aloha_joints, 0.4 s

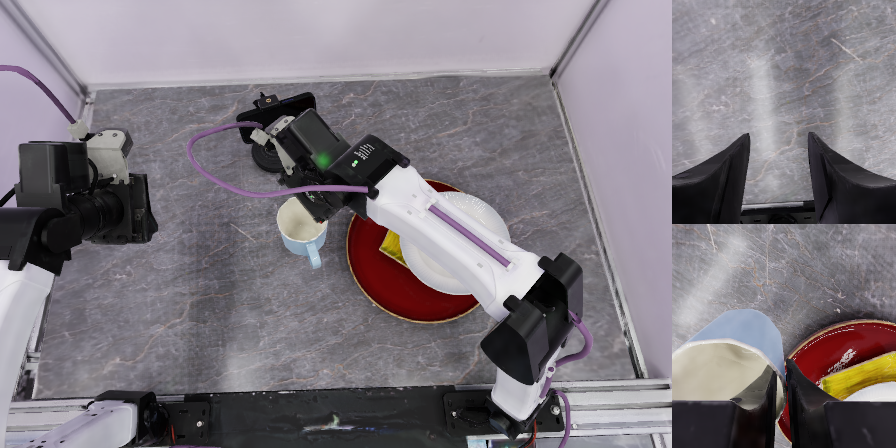R joints 43 110 106 -55 2 1, 329 5 180, 38 33 -86, 67 -74 1, 7. L joints -3 73 73 -56 -1 0, 294 289 214, 56 -3 -83, -6 -100 -1, 45. Camera 11 -26 848, 39 0 -92, -3 -100 -1
[-0.056, 1.267, 1.281, -0.986, -0.010, 0.008, 0.53, 0.753, 1.926, 1.845, -0.966, 0.044, 0.021, 0.08]

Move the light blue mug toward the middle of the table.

[-0.056, 1.267, 1.281, -0.986, -0.010, 0.008, 0.54, 0.813, 2.146, 2.022, -0.986, -0.010, -0.074, 0.00]
